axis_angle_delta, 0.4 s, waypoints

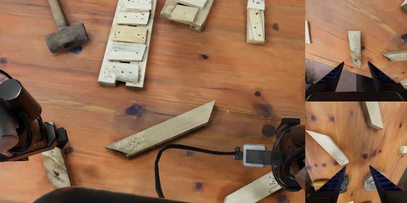R 309 -291 127, 22 6 -97, 97 10 22, 75. L 241 236 102, 0 0 -100, 43 -90 0, 80. Camera 141 -32 863, 32 4 -95, 13 -99 0

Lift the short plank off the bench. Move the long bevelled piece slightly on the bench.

right position: -3.5 0.5 -1.2; rotation: -0.27 0.37 0.89 14.7; gripper: 7.5
left position: 0.0 0.1 0.0; rotation: 0.83 -0.23 -0.51 0.2; gripper: 8.0
